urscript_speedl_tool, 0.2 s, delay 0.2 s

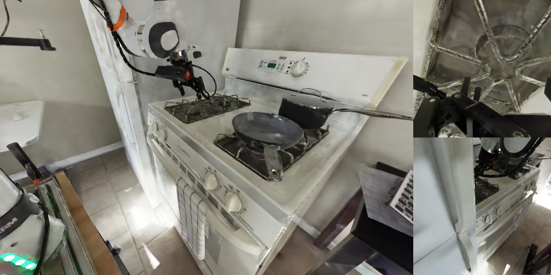R -64 212 700, 18 93 33, -88 0 48, 88. Camera 284, 2 53 85, 100 -4 0

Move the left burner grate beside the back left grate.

speedl(in_tool([0.000, 0.002, -0.001, 0.00, 0.00, 0.00]), a=5)
rq_move(0)
